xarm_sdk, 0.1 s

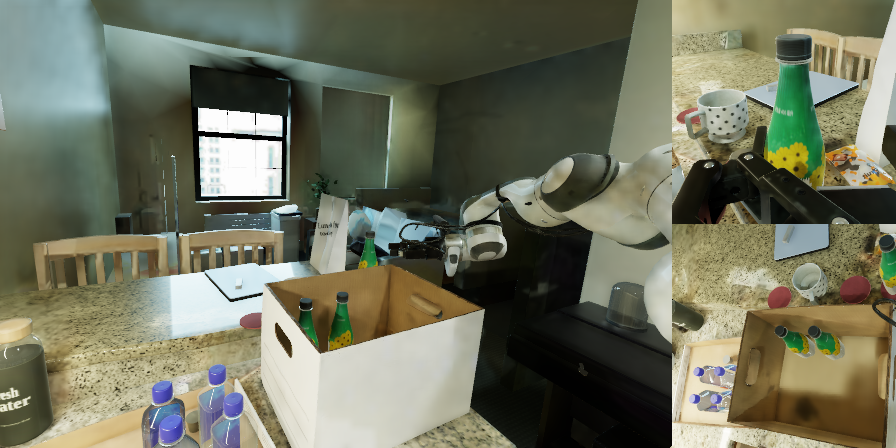R 793 -173 274, 57 81 -9, 82 -58 -2, 83. Camera -7 479 549, 86 -48 -19, -48 -87 4
arm.set_servo_cartesian([792.9, -172.6, 274.0, -170.4, -84.6, 45.2])
arm.set_gripper_position(797)

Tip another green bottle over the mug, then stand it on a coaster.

arm.set_servo_cartesian([760.2, -150.8, 321.6, -173.2, -71.9, 45.5])
arm.set_gripper_position(792)
